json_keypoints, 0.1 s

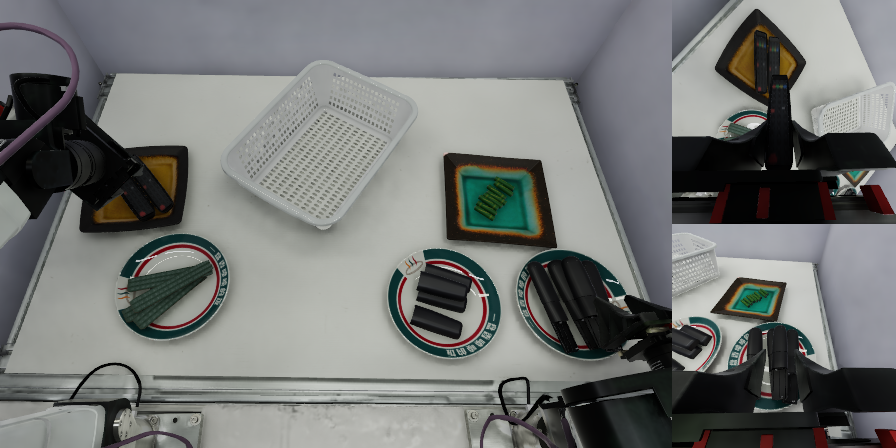R 180 -439 104, 98 7 -18, 7 -100 0, 43. L 358 322 194, 61 23 -76, 64 -71 30, 35. Camera 1 5 707, 47 -1 -88, -2 -100 1
{"right": {"points": [62.5, -446.6, 125.7, 178.1, -407.0, 104.3, 182.4, -470.1, 104.4]}, "left": {"points": [284.5, 294.1, 284.9, 375.3, 302.5, 202.1, 339.9, 341.5, 185.6]}}

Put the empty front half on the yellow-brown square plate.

{"right": {"points": [62.1, -447.0, 125.6, 177.8, -408.0, 103.9, 182.0, -470.4, 104.1]}, "left": {"points": [325.1, 294.0, 243.6, 415.7, 339.3, 178.5, 403.1, 354.3, 174.5]}}
